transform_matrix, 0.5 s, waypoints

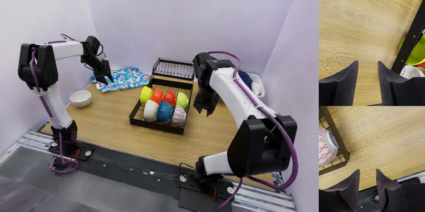R 211 -253 194, 50 -16 -85, -32 -95 -1, 29. L 378 284 153, 50 -18 -85, 34 -86 38, 35. Camera -330 -207 652, 74 20 -65, 27 -96 0
right matrix: 0.804 -0.322 0.500 0.211 -0.277 -0.947 -0.165 -0.253 0.526 -0.006 -0.850 0.194; gripper: 0.029
left matrix: 0.798 0.335 0.501 0.378 0.475 -0.862 -0.179 0.284 0.372 0.381 -0.847 0.153; gripper: 0.035

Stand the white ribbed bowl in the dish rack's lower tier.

right matrix: 0.804 -0.322 0.501 0.211 -0.277 -0.947 -0.164 -0.252 0.527 -0.007 -0.850 0.194; gripper: 0.030
left matrix: 0.796 0.480 0.369 0.352 0.397 -0.874 0.281 0.363 0.457 -0.077 -0.886 0.144
